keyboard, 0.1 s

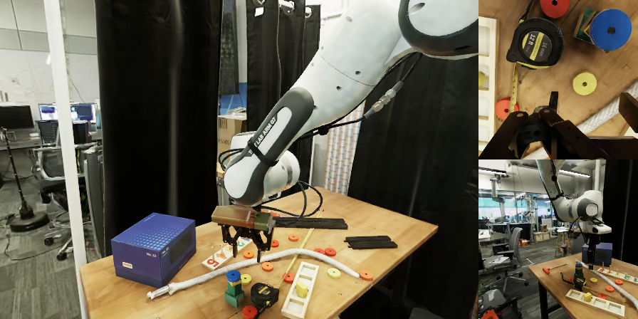R 16 439 632, -1 100 0, -95 -1 31, 60. Camera 531, 0 25 97, 100 1 0

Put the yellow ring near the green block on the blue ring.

> f4
